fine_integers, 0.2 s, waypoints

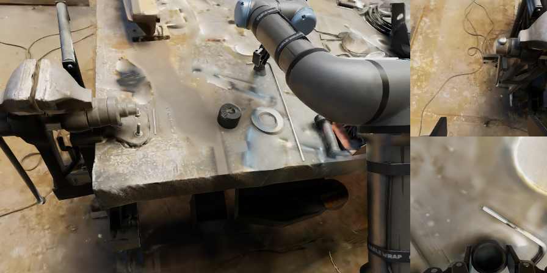R 793 -555 26, 0 0 -100, 51 -86 0, 42. L 374 379 375, 48 1 -88, 2 -100 0, 88. Camera 75 -2 712, 52 -29 -80, -30 -94 15
79293,-55516,2563,-30260,-8299,6,4179,37402,37895,37494,-30340,-340,-7769,8753

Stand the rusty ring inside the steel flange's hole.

79263,-55507,3652,-30257,-8300,15,206,37402,37896,37496,-30340,-341,-7769,8760
